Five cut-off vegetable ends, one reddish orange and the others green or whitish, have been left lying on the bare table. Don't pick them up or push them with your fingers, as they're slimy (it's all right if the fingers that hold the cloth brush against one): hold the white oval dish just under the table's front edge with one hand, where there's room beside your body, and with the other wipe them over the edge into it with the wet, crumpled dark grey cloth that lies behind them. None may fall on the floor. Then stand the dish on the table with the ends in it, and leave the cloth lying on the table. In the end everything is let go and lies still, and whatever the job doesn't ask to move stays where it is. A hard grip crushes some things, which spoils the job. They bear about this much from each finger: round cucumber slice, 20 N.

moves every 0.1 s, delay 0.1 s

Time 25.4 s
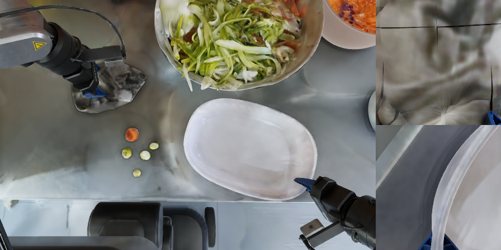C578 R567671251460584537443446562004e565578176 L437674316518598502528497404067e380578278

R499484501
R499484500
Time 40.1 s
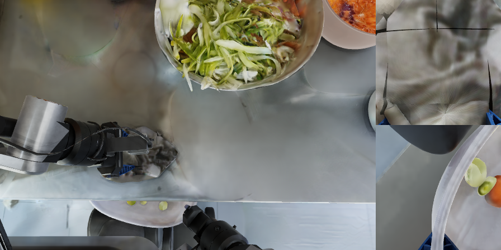C578 R498700231455584531440446558004e546597161 L461674267536593501510497401066e376586276

R541507499499513500498e499492495
R548506500500514499498e499492495
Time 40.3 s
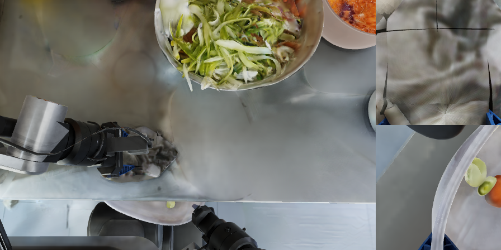C578 R504701232456583534445445563004e545596161 L461674267536593501510497401066e376586276

R552504500501515498498e499492495
R555502500501515498498e499492495
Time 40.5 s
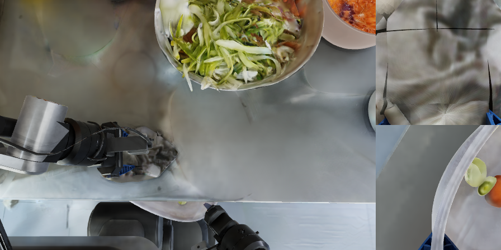C578 R513702233460583539452445568004e545595160 L461674267536593501510497401066e376586276

R554500499501514497498e499492496
R549499499501513496498e499493496
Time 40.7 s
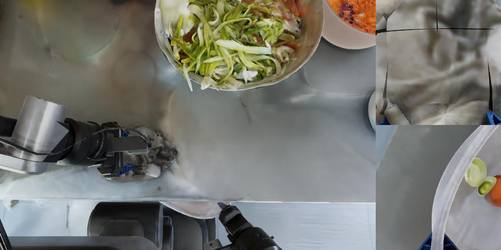C578 R524702234465583544459444572004e545593159 L461674267536593501510497401066e376586276

R539499497501510497498e499495497
R525499497500506498498e499497498
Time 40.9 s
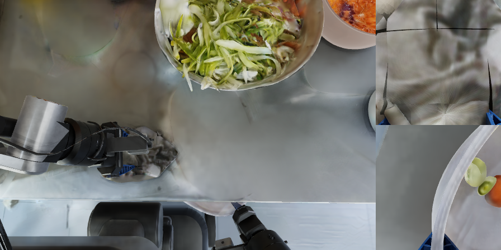C578 R532701234471583548464444574004e545592158 L461674267536593501510497401066e376586276

R512500497e500498499
R504500498
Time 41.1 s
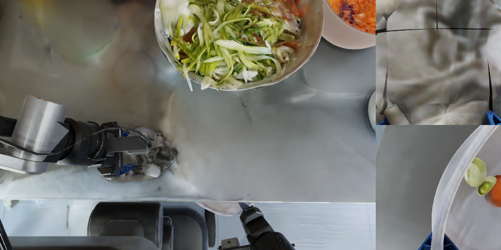C578 R536701234473583549466444575004e545591158 L461674267536593501510497401066e376586276

R501501498
R501501498
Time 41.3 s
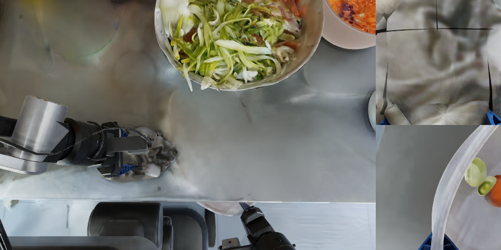C578 R537701234474583549466444576004e545591158 L461674267536593501510497401066e376586276

R501500498
R501500498
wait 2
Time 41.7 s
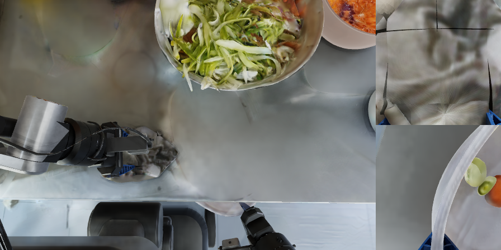C578 R537701234474583549466444576004e545591158 L461674267536593501510497401066e376586276

R502501497500499500498e500500500
R505504488498497499498e499499499
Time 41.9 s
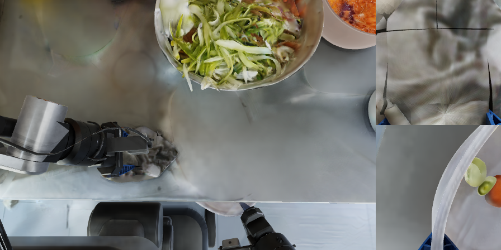C578 R537701233474583549465444576004e545591158 L461674267536593501510497401066e376586276

R510507477495494498498e499497499
R514509466494492498498e499496498
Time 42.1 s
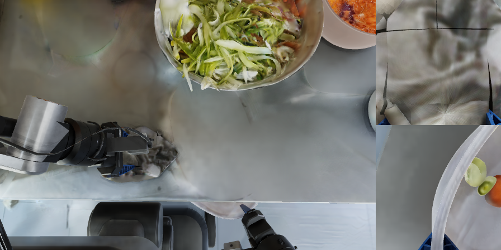C578 R538702230473584546462446575004e545591158 L461674267536593501510497401066e376586276

R517508458494490498498e499494498
R519505452494490499498e499493497
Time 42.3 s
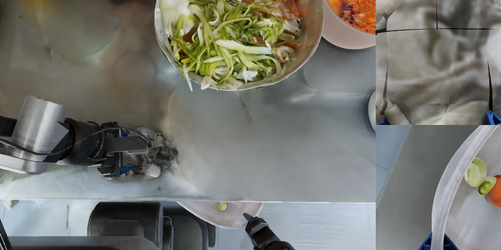C578 R541704223471586541456450574004e545590157 L461674267536593501510497401066e376586276

R519501450494489500498e499492497
R519496450496489500498e499492497
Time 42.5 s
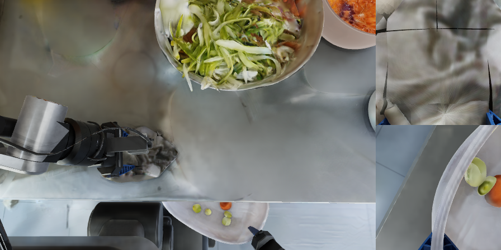C578 R544705213468588535449453572004e545589157 L461674267536593501510497401066e376586276

R517490452498489501498e499491497
R516485456500490502498e499491497
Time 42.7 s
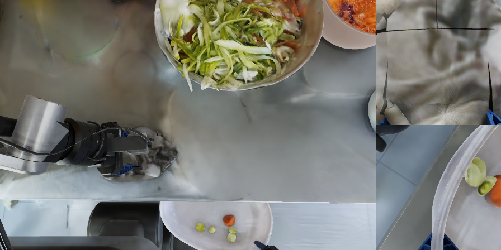C578 R548704204465589530443454568004e544587156 L461674267536593501510497401066e376586276

R514482462502491502498e499492497
R513480468503492501498e499492497
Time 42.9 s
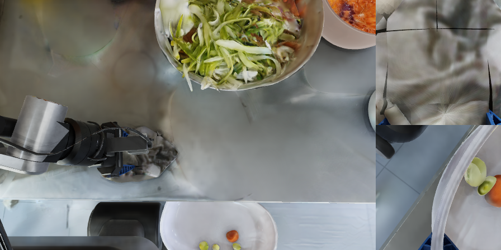C578 R551700196461588528438452563004e544586156 L461674267536593501510497401066e376586276

R511480474504494501498e499493498
R509482480505495501498e499494498
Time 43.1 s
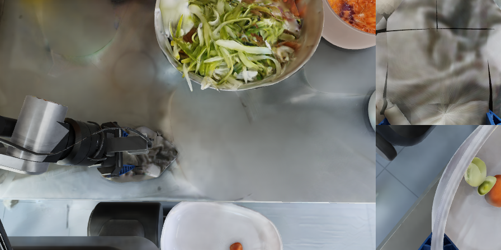C578 R553696190458587528435450558004e544584155 L461674267536593501510497401066e376586276

R507486486504497501498e500496499
R504491491e500497499
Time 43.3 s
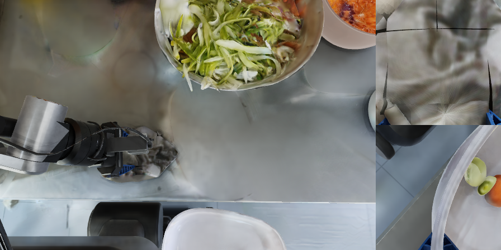C578 R555693186457585530433448553004e544583155 L461674267536593501510497401066e376586276

R502496496e499498499
R500498499
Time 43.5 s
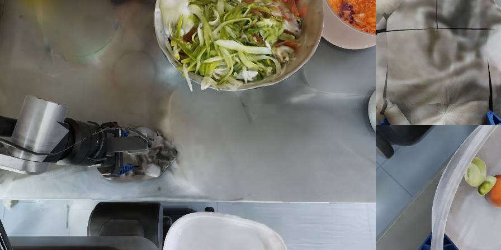C578 R556692185457585530433447553004e544583155 L461674267536593501510497401066e376586276

hold
hold
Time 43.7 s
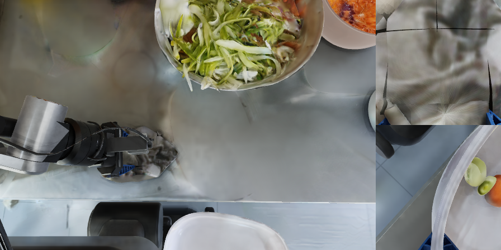C578 R556691185457585530433447553004e544582155 L461674267536593501510497401066e376586276

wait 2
R510482500500502500498e501488499
R530443504499508501498e505463498
R541412511498510501498e508443502
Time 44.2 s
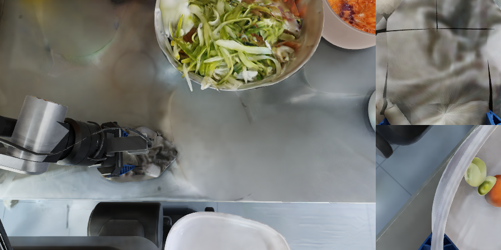C578 R558686186457584532436446555004e545579155 L461674267536593501510497401066e376586276

R531424512498506501498e506450504
R512464505e503476504
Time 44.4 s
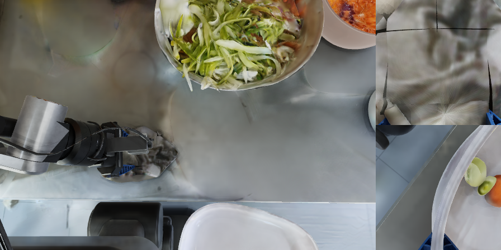C578 R566668189458584534441446560004e546569155 L461674267536593501510497401066e376586276

R503492500
hold
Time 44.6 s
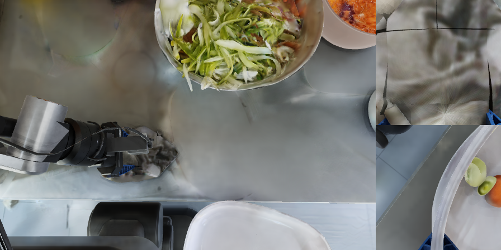C578 R568663190458584533441447561004e546565156 L461674267536593501510497401066e376586276

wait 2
R503502508e504501503
R510505531e516501511
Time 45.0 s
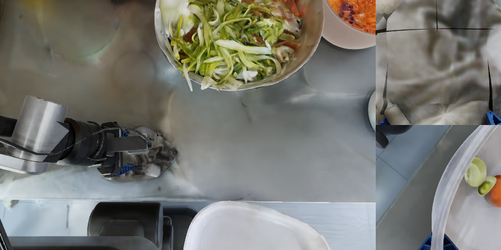C578 R568663190458584533441447561004e547564156 L461674267536593501510497401066e376586276

R516509561500499499498e529502523
R515509587e538502534
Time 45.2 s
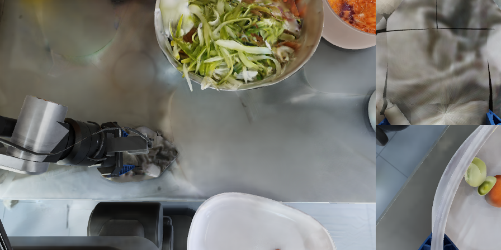C578 R571664197459585533442448562004e551565159 L461674267536593501510497401066e376586276

R508506601e541502543
R499501604e539500548
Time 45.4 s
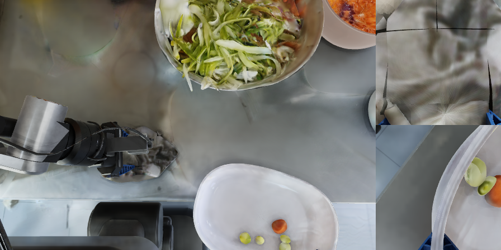C578 R574666215459585533441448562004e558565167 L461674267536593501510497401066e376586276

R490497596e532498547
R486495577e523497540
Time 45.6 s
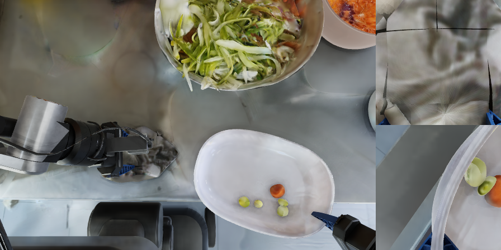C578 R573666236459585533441448562004e565565176 L461674267536593501510497401066e376586276

R488496548502499500498e513498525
R494498520e505499510
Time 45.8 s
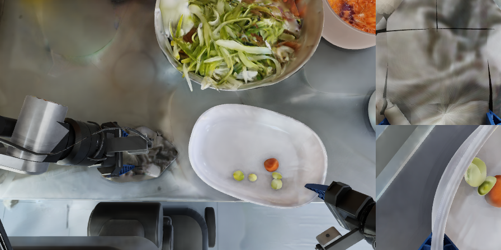C578 R570665249459585533441447561004e569564183 L461674267536593501510497401066e376586276

R498500504
hold
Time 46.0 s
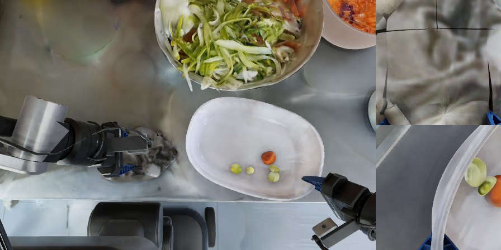C578 R569665252458585533441447561004e570564185 L461674267536593501510497401066e376586276

hold
R500500502
R500500502
hold
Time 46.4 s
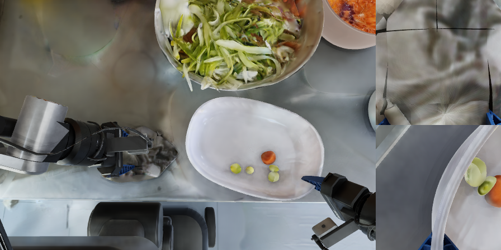C578 R569665252459585533441447561004e570564185 L461674267536593501510497401066e376586276

hold
hold
R500503501 L500500500500500500522
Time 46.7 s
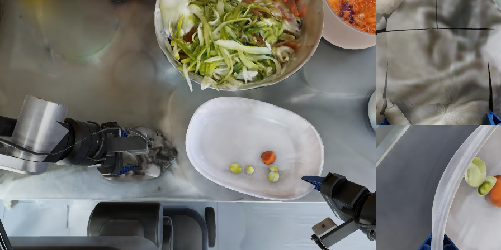C578 R569665252459585534441447561004e570564185 L461674267536593501510497401066e376586276

R500506501 L500500500500500500522
R501511500 L501499500499500500514
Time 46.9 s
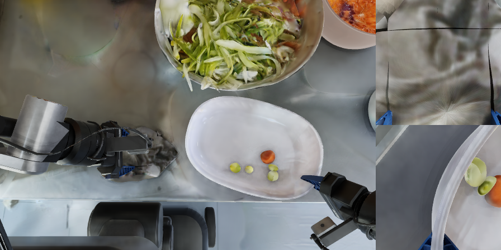C578 R569666252458584534441447561004e570564185 L461674268536593501510497401076e376586276

R501514500 L501500499499500500508
R501512500 L500499499500500501507
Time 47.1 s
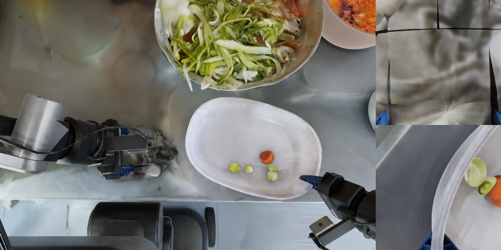C578 R569668252458585534441447561004e570566186 L461674268536593501511497401080e376586276

R501510501 L500497499500500501507
R501507501 L499494499500500502507
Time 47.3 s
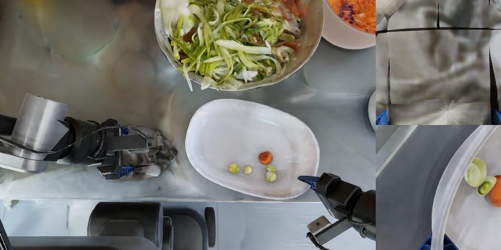C578 R569671252458584534441447561004e571567187 L461674268536593501511497401081e376586276

R501505500 L499492499499500502506
R501502500500500500540 L499490500499501502500
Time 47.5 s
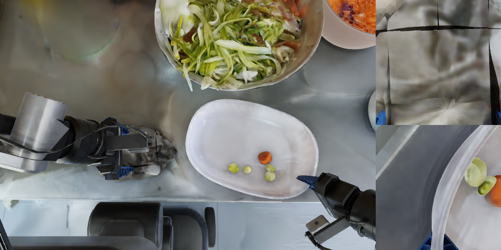C578 R569672252458584534441447561004e571568187 L461672268534594501511497401084e377584277

R501501500500500500540 L500487500500501502500
R502501499500499499532 L500486501500500503500
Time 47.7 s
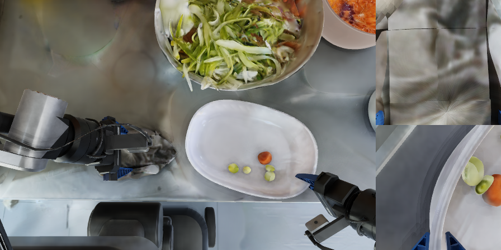C578 R568672253458584534441446561023e571568187 L460671268532595500511496401087e377583277

R502501498500500499513 L501485500
R503499497 L501485500500501502500
